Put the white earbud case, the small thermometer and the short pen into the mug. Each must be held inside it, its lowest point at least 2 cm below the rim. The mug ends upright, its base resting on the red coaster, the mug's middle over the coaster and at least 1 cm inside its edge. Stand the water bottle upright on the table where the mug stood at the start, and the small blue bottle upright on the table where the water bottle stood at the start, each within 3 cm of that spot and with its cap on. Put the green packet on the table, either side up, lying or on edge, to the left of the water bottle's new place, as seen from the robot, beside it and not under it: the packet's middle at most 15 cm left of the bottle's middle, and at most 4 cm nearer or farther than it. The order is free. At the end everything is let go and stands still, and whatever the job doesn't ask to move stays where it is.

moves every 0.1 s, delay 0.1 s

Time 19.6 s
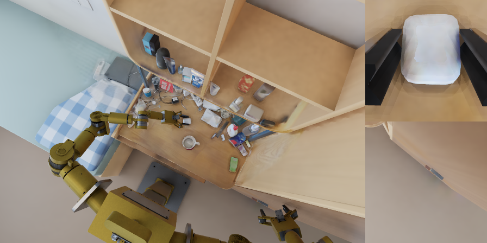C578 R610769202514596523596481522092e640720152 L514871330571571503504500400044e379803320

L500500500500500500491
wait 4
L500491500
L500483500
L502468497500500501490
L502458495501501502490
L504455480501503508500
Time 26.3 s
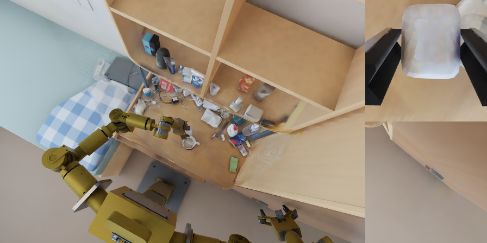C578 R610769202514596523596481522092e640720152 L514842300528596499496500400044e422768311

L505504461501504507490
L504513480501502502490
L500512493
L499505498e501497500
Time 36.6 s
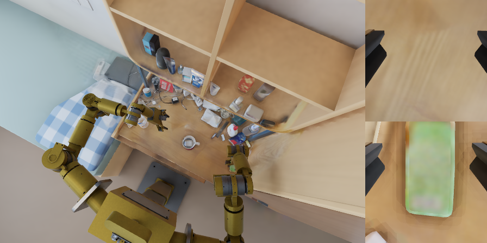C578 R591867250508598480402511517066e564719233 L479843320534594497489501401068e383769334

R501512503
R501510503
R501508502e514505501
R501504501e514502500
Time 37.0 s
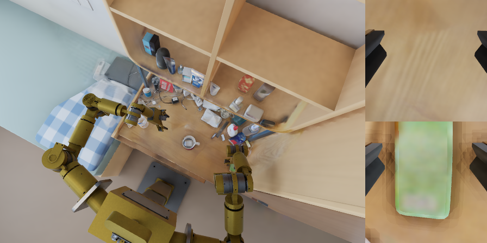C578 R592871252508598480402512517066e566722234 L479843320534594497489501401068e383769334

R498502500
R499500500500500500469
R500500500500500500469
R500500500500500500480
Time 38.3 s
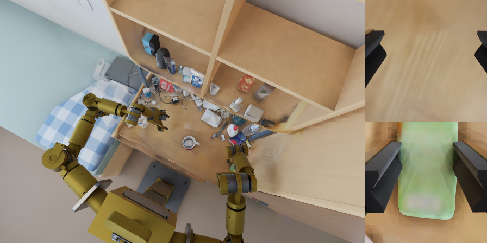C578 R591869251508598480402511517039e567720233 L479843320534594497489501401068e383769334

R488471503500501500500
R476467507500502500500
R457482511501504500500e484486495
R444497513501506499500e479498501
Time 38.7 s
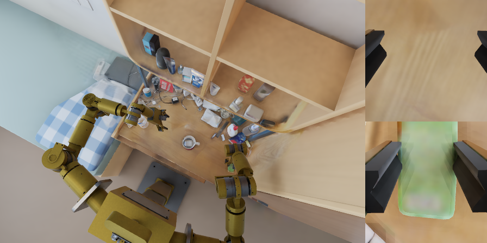C578 R582860254507598480403511522039e563716232 L479843320534594497489501401068e383769334

R444503510500515500500
R451504509500524500500
R466503506500528500500
R477502504500529500500e505503502
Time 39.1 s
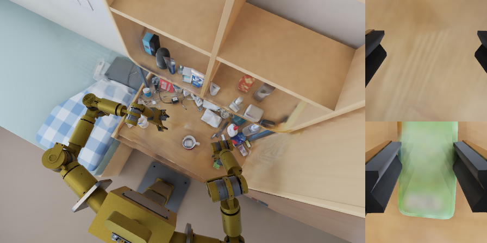C578 R561861257501598480415511552039e557716232 L479843320534594497489501401068e383769334

R481502504500529500500e511501501
R479502504500529501500
R480501503500530500500
R482501504500530500500
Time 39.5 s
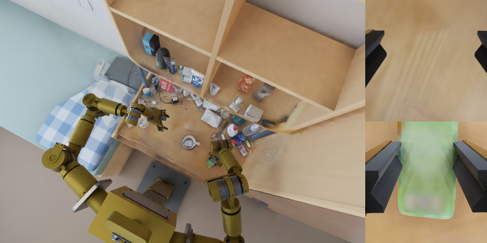C578 R552862258491598481447512584039e558717232 L479843320534594497489501401068e383769334

R482501504500530500500e503495498
R481501504500530500500e505494498
R480502503500527501500
R483504503500526500500
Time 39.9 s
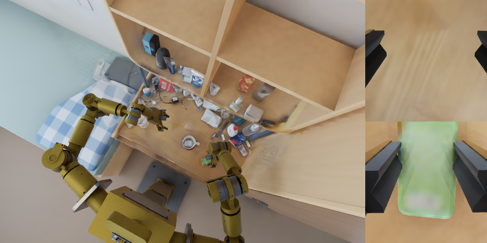C578 R544863260484598486489512599039e557716232 L479843320534594497489501401068e383769334

R490512501500516499500
R497519500500506499500e508510506
R499513499e512508505
R497504498
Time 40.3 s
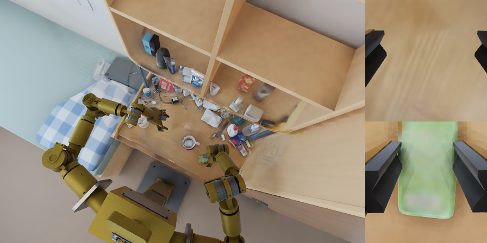C578 R542868261484598489506512599039e556717233 L479843320534594497489501401068e383769334

hold
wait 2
R500504499
R500508499
R500508499
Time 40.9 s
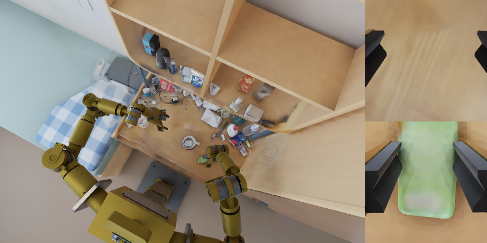C578 R541869261483598489505512599039e558718233 L479843320534594497489501401068e383769334

R500507499e514505503
R500504500e514503502
R497501499
R499500500500500501520
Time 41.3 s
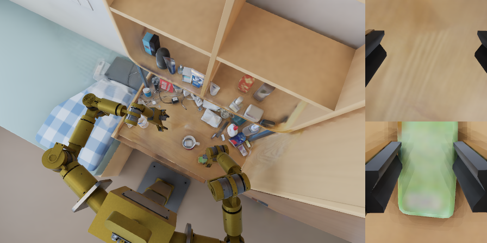C578 R542871261484598490505511599039e560720234 L479843320534594497489501401068e383769334

R500500500500500500520
R500500500500500500514
hold
hold
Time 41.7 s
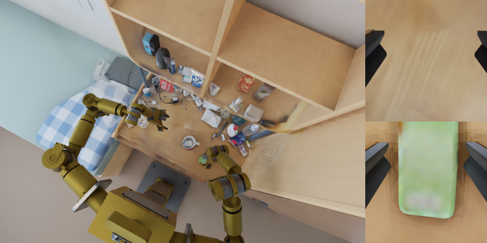C578 R542871261483598490505511599058e560719234 L479843320534594497489501401068e383769334

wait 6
R500490500
R501480500
R502471507502496499500
R504466512503491498500
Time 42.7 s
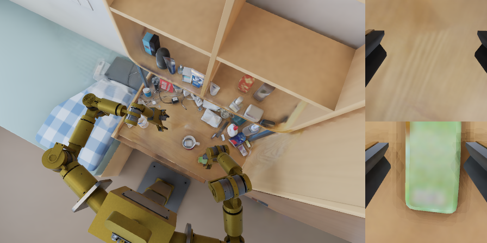C578 R542863261484598489501511599058e561716233 L479843320534594497489501401068e383769334

R508480524505482496495e509494497
R511495535507474494495e509510506
R509503536506472495492
R510504535506472494495
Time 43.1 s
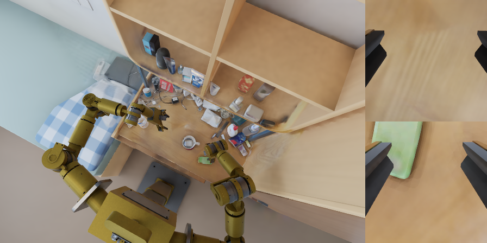C578 R547860276496600495464503593051e562717233 L479843320534594497489501401068e383769334

R511505535506472494492
R511504534506471494495e505517507
R510504532506474494493e508516506
R509504529505476495500
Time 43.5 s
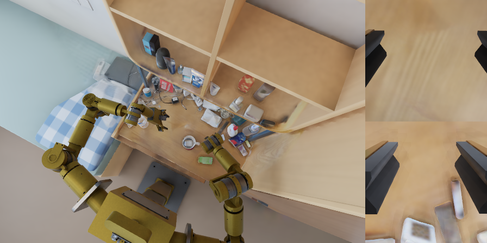C578 R552861290505600505429501571043e563723235 L479843320534594497489501401068e383769334

R506504521503482497500
R504503514502489498500
R502501507501495499500
Re505502500
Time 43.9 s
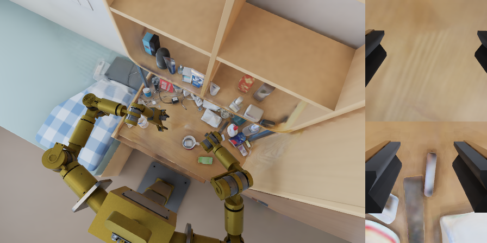C578 R554862295507599508420501560041e564726236 L479843320534594497489501401068e383769334

Re505501500
hold
hold
hold
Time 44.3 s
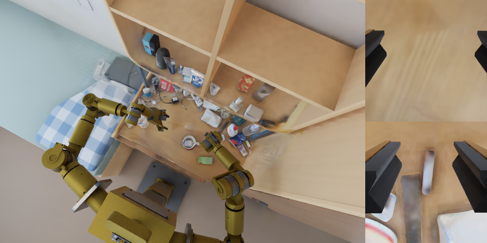C578 R554862296507599508420501560041e565728237 L479843320534594497489501401068e383769334

R504506506500502500500
R508511513500505500500
R509517514500506500500
R509520513500506500500
R505519507500503500500e507525505
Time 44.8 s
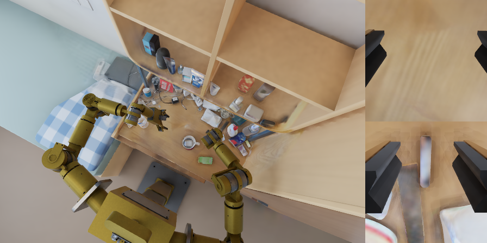C578 R557868302508599508425501566041e566735239 L479843320534594497489501401068e383769334

R501517501e508518503
R499513498
R500510499
R500506500
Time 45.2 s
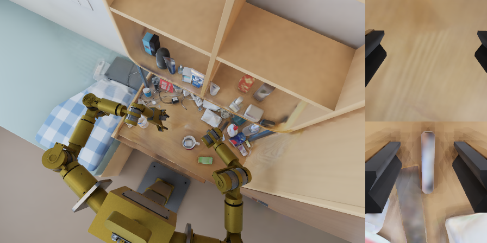C578 R557873301508599507425501566041e567740240 L479843320534594497489501401068e383769334

R500502500
R500501499500501500460
R500501500500501500460
R500499501500501500471
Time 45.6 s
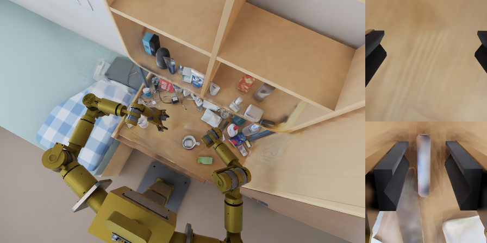C578 R557872301508599507425501566010e567741240 L479843320534594497489501401068e383769334

R500500500500500500491
R500500500500500500491
R501500501500500500491
hold
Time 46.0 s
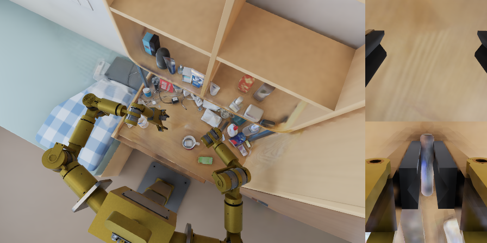C578 R557872302508599508425501566009e567741240 L479843320534594497489501401068e383769334

hold
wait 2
R500491499
R500481500
R495467499
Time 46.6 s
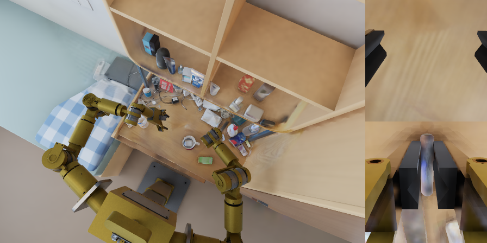C578 R557868300508599506425502566009e567737239 L479843320534594497489501401068e383769334

R491456499500500502491
R476455496499500505491
R462459492499500508491
R455464488499499509491
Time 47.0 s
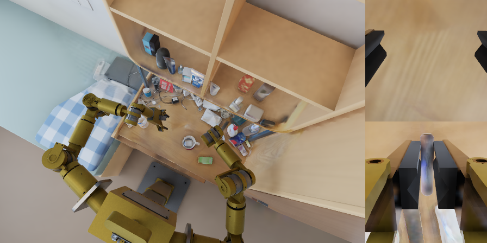C578 R545852296500600504425497566009e568727237 L479843320534594497489501401068e383769334

R454466487498499509491
R450474486498499509491
R447482486498499510491
R451491485497499510491e502503501
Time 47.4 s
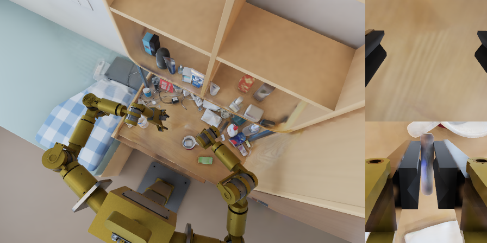C578 R527843291488599500425490566009e567722235 L479843320534594497489501401068e383769334

R455498486497499509491e503508503
R472508491498500505491
R488516496499500502491
R497511498
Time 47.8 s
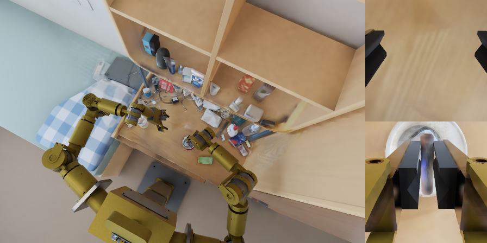C578 R514844288479598498426485566009e567723236 L479843320534594497489501401068e383769334

R499504498
hold
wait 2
R498503502
R496506504
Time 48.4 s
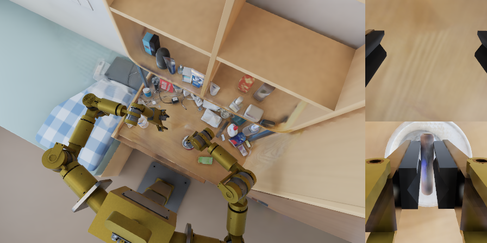C578 R513846288479598498426485566009e566726237 L479843320534594497489501401068e383769334

R497509503
R498512501
R499514499
R500515499
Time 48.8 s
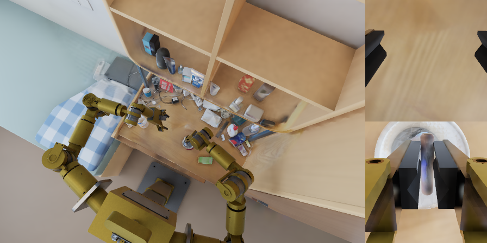C578 R512850288479598498426485566009e566729238 L479843320534594497489501401068e383769334

R500517499e505514503
R500519499e504515504
R498518498
R499517499
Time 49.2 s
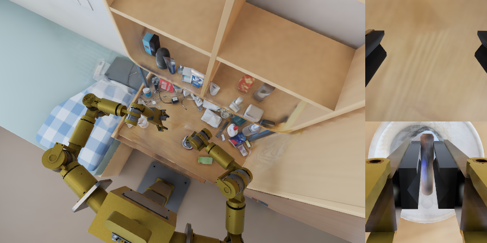C578 R513857288479598498426486566009e566733239 L479843320534594497489501401068e383769334

R500510499500500500514
R500503499500500500510
R500500499500500500508
hold
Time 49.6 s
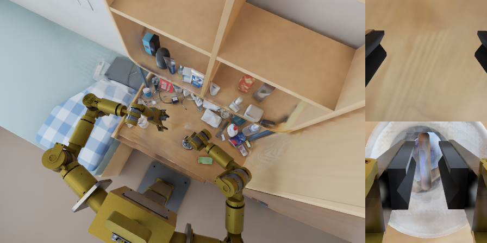C578 R512860288479598498426486566018e566735239 L479843320534594497489501401068e383769334

hold
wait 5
R500490500
R500480500
R501470502
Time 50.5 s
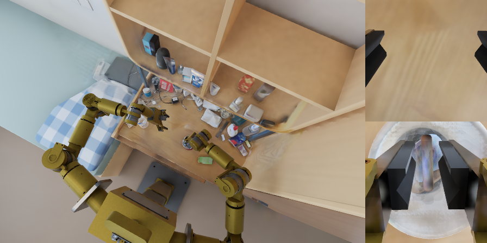C578 R512857287479598497426486565018e566733239 L479843320534594497489501401068e383769334

R500465502
R501458502501500500513
R502452501501500500513
R502447501501500500527
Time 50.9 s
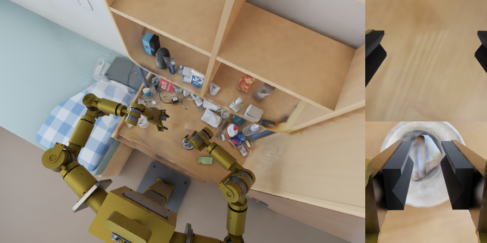C578 R513838287480598497426486565033e567723236 L479843320534594497489501401068e383769334

R502444501501500500519
R501456501501500500519
R500469502501500501509
R500485501500500500506
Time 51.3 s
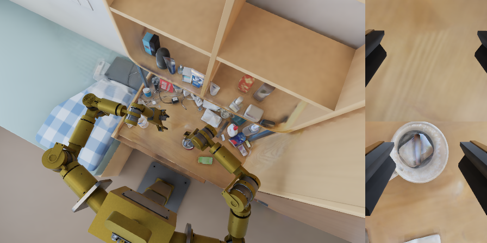C578 R514822287479598498426486565055e568715233 L479843320534594497489501401068e383769334

R500495501
hold
hold
hold
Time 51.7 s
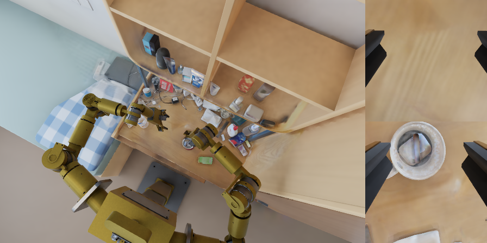C578 R514821288480598498426486566055e567714232 L479843320534594497489501401068e383769334

R504504501500502500500e501500500
R514513504499506497500e498501500
R528525506499510494500e493503501
R541534509499514491500e489503502
R554538510499518488500e485505502
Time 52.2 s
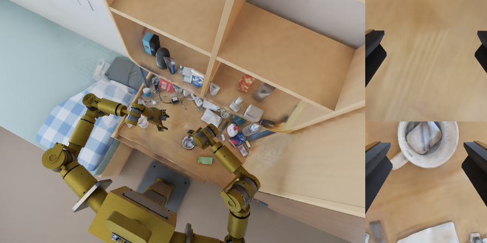C578 R524829290486599500435491576055e565715232 L479843320534594497489501401068e383769334

R561537512500519487500e482506503
R567532511501519486500e481506502
R569525512503519486500e481505501
R565517511504517487500e482504500
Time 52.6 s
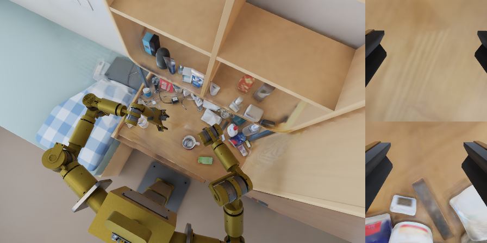C578 R551842296506600503459499591055e559717233 L479843320534594497489501401068e383769334

R557510509505514489500e484504500
R543504508504511491500e488502499
R526501504502506494500e492503500
R509500502e496501500
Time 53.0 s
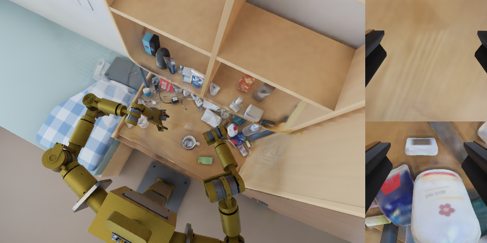C578 R569845299519598507474498597055e554718233 L479843320534594497489501401068e383769334

R502500500
hold
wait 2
R502510500499501500500
R503520500498501499500
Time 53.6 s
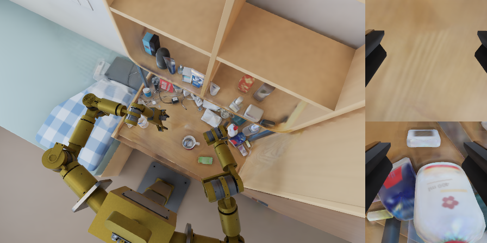C578 R569846300519598507475498597055e554721234 L479843320534594497489501401068e383769334

R504529500497500499500
R504532500496500499500e516536513
R504531499496501499500e519535511
R503529499
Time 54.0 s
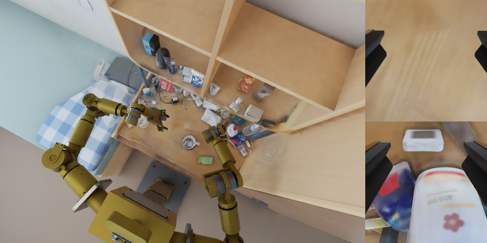C578 R572857301522597503475503597055e557731237 L479843320534594497489501401068e383769334

R505523499
R506517499
R505512500e514514503
R505510500e516514503
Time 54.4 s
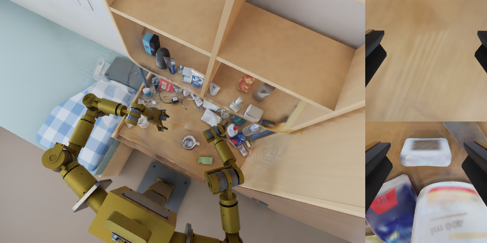C578 R574864301522597502475503597055e561738239 L479843320534594497489501401068e383769334

R501506499
R500502499
R500500500499500500475
R500500500499500500475
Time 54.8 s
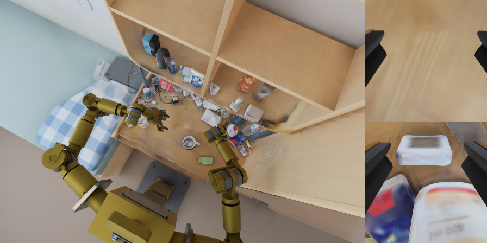C578 R575865301522598501476504597047e563740240 L479843320534594497489501401068e383769334

R500501500500500500484
R500501500500500500493
R500500500500500500493
R500500500500500500493
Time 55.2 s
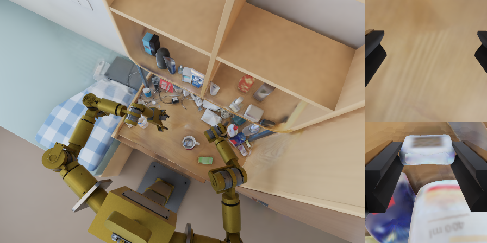C578 R575865301522598501475504597038e563739239 L479843320534594497489501401068e383769334

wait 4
R499491498
R498483496
R491470489
R484461484500500501490
R470459490500500504490e509464490
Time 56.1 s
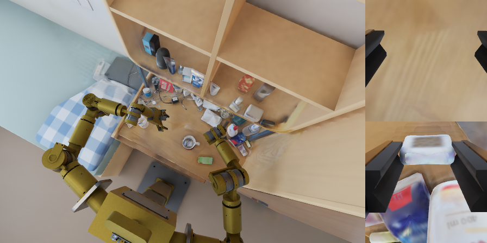C578 R569855294520598499476506597038e564730238 L479843320534594497489501401068e383769334

R457464496500500507490e511478493
R449469498500500510490
R448471498499500510490
R446476498499500510490
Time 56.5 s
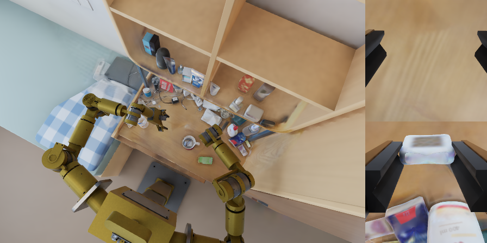C578 R548843292507600498476504597038e564723236 L479843320534594497489501401068e383769334

R444481498499500510490
R443487497499500510490e498505503
R442493497499500510490e499510505
R446499496499499510490
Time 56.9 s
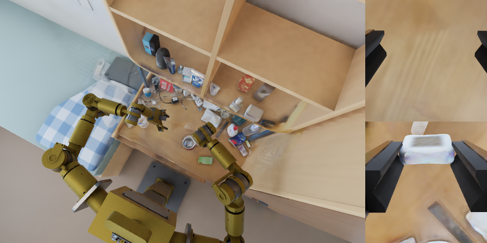C578 R527837292494600497476501597038e562723236 L479843320534594497489501401068e383769334

R451503496499500509490
R470510497499500505490
R487517499
R496512499e504512504
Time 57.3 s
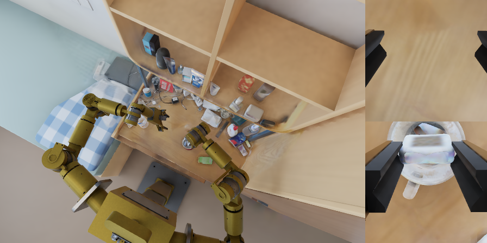C578 R514841290486599496475501597038e560727237 L479843320534594497489501401068e383769334

R499504499e507507502
hold
hold
hold
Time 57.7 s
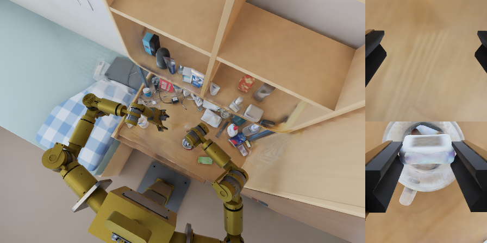C578 R514842291486599496475500597038e561730238 L479843320534594497489501401068e383769334

hold
R500504499
R500508497
R500510498
R501511499
R501511499
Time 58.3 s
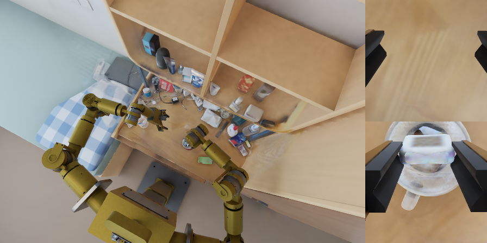C578 R513845289486599496475501597038e561731239 L479843320534594497489501401068e383769334

R500511499
R500511499e504510502
R500510499e505510502
R499509499
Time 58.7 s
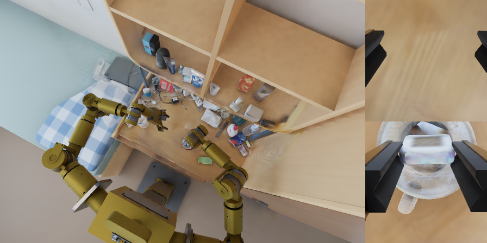C578 R514850290486599496475500597038e562734239 L479843320534594497489501401068e383769334

R500508500
R500509499
R499509499
R500510500
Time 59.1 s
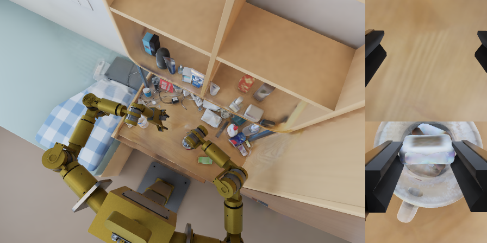C578 R514853289486599496475501597038e562736240 L479843320534594497489501401068e383769334

R500510500
R500506499500500500514
R500502499500500500508
R500500500500500500506
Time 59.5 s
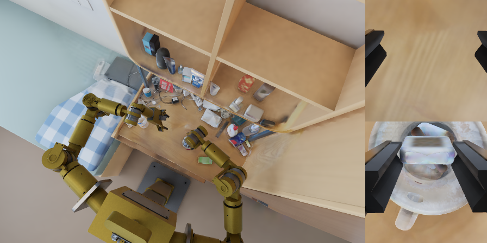C578 R514856289486599496475501597046e562738240 L479843320534594497489501401068e383769334

hold
hold
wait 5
R500493500 L506500492500500499500
R500485500 L511500484500500498500
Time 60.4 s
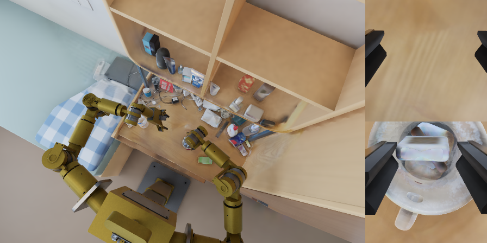C578 R514856289486599495475501597046e562737240 L480843319534594497489501401068e385770334

R502478498 L520500470500500497500
R503475496 L528501461499499496500
R513476480500504497500 L533501452499500495500
R521479463501507495500 L534501449500500495500
